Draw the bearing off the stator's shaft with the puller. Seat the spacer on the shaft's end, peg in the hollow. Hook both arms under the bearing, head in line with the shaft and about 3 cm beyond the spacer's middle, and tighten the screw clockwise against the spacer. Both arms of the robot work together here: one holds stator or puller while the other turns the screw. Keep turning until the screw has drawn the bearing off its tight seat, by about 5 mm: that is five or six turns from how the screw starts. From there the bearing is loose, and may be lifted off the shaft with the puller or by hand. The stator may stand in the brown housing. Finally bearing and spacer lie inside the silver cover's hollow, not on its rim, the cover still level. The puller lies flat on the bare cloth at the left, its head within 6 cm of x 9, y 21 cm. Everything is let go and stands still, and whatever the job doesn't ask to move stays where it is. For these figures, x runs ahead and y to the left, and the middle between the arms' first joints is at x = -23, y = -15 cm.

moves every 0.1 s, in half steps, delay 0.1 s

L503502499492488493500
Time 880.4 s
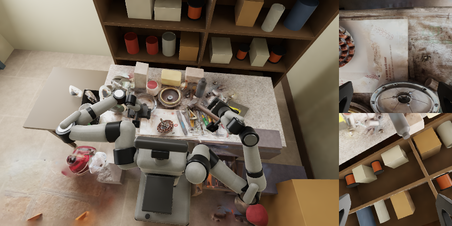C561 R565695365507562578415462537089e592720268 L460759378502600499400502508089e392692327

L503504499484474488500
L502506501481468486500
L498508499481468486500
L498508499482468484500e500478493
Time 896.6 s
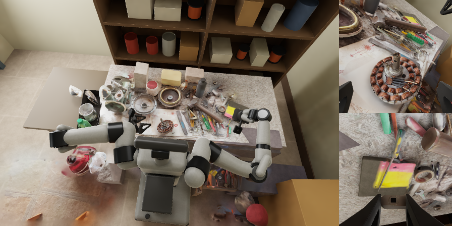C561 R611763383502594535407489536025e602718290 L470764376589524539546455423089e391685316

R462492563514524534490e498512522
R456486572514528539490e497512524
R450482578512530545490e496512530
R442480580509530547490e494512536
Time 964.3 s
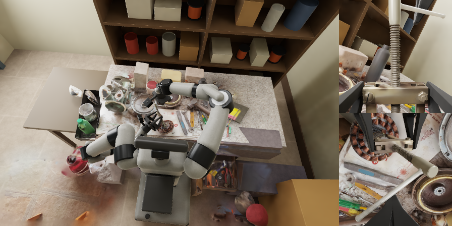C561 R493742391506600495443507582000e553653342 L489761388568464563548457424064e403733316

R454512449
R435520461
R433522464
R437530485
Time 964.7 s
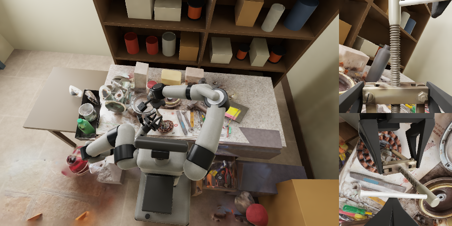C561 R485742385508600496444508582000e548652343 L488761388568464564549456424064e403733316

R436536508
R442534514
R461532530
R470532550 L504500500
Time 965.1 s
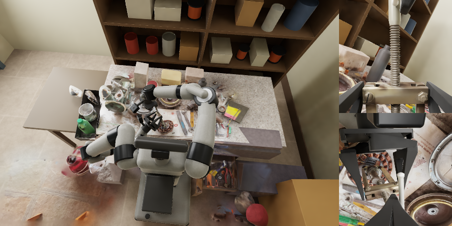C561 R474748386508599493443510582000e539658349 L488761388567464565549456425064e403733316

R478530555 L505500499
R502522558 L505500496
R520516559 L505500496
R532514559 L503500495
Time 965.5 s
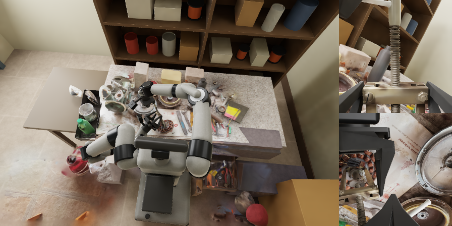C561 R471752395508599492441511580000e534664352 L488761389567464565549455425064e403733316

R524510541
R530506528
R538502523
R545500525504506498500
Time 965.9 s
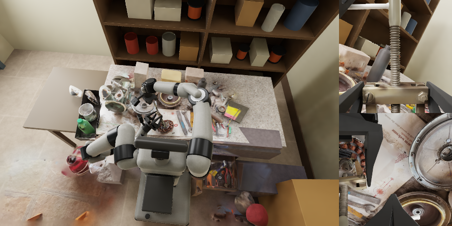C561 R474753400506599492441510580000e535665353 L488761389567464565549456425064e403733316

R542500523504506498500
R536504517
R536504517
R536504517502504497500
